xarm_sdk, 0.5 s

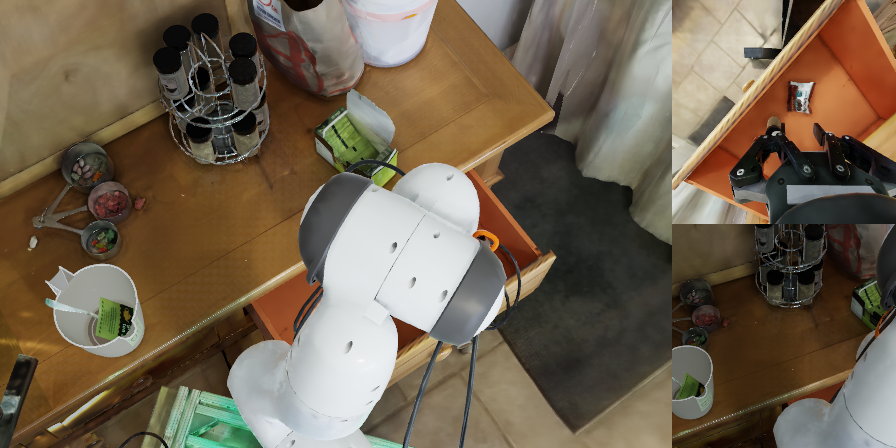R 353 -62 -80, -4 9 -100, 0 100 9, 53. Camera -206 -91 1384, 40 10 -91, 25 -97 0
arm.set_servo_cartesian([352.9, -62.2, -80.5, 175.1, -2.3, -179.7])
arm.set_gripper_position(518)

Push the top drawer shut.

arm.set_servo_cartesian([369.4, -174.0, -70.6, 155.7, 7.5, -173.8])
arm.set_gripper_position(1)
